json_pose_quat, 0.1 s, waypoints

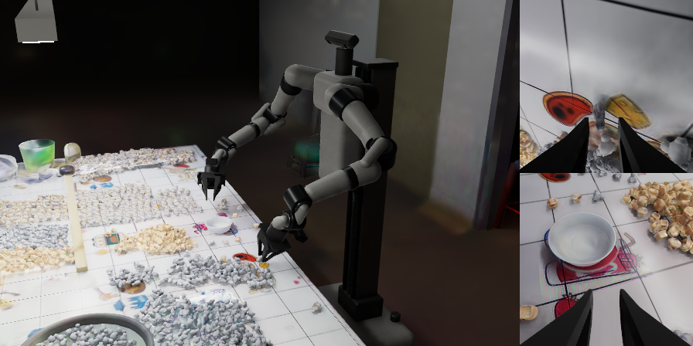R 465 -48 73, 28 81 -52, 96 -29 6, 22. L 401 341 28, 27 -38 -89, -11 90 -42, 23. Camera 887 1715 825, -31 -89 -34, -95 33 0
{"right": {"position": [0.465, -0.048, 0.073], "rotation": [0.272, -0.690, -0.531, -0.409], "gripper": 0.022}, "left": {"position": [0.401, 0.341, 0.028], "rotation": [0.123, -0.082, 0.968, -0.205], "gripper": 0.023}}

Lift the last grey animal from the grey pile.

{"right": {"position": [0.481, -0.017, 0.072], "rotation": [0.254, -0.701, -0.538, -0.393]}, "left": {"position": [0.406, 0.339, 0.028], "rotation": [0.122, -0.084, 0.967, -0.209]}}
